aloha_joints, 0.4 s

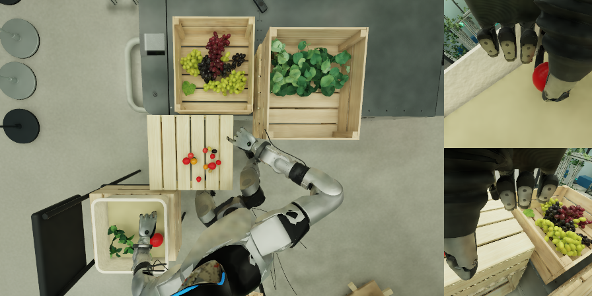R joints 9 -65 27 -16 -52 3 -3, 171 -209 274, -12 20 -97, 93 38 -3, 82, tips -9 42 142, -4 152 140, -20 81 88, -31 82 80, -48 89 77. L joints 0 62 -47 49 78 2 60, 99 349 191, 2 20 -98, 73 -67 -12, 32, tips 6 71 142, 5 118 142, 11 84 89, 24 88 82, 39 94 78. Camera 252 -172 987, -8 6 -99, -56 -83 0
[0.005, 1.083, -0.826, 0.849, 1.358, 0.029, 1.043, 0.37, 0.006, 0.071, 0.142, 0.005, 0.118, 0.142, 0.011, 0.084, 0.089, 0.024, 0.088, 0.082, 0.039, 0.094, 0.078, 0.165, -1.129, 0.469, -0.285, -0.911, 0.052, -0.051, 1.00, -0.009, 0.042, 0.142, -0.004, 0.152, 0.140, -0.020, 0.081, 0.088, -0.031, 0.082, 0.080, -0.048, 0.089, 0.077]

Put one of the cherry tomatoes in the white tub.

[-0.009, 1.042, -0.838, 0.942, 1.376, 0.045, 1.062, 0.64, 0.006, 0.071, 0.142, 0.005, 0.118, 0.142, 0.011, 0.084, 0.089, 0.024, 0.088, 0.082, 0.039, 0.094, 0.078, 0.165, -1.129, 0.469, -0.285, -0.911, 0.052, -0.051, 1.00, -0.009, 0.042, 0.141, -0.004, 0.152, 0.140, -0.020, 0.081, 0.088, -0.031, 0.082, 0.080, -0.048, 0.089, 0.077]
